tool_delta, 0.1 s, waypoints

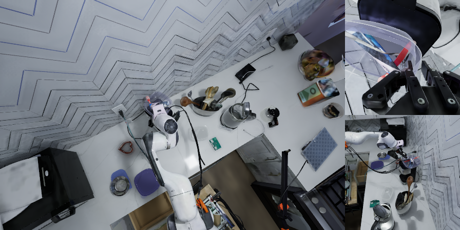R -128 1055 333, -35 84 42, -51 21 -84, 24. Camera 1348, 0 95 30, 100 0 0

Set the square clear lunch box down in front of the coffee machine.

R499499499500500500476
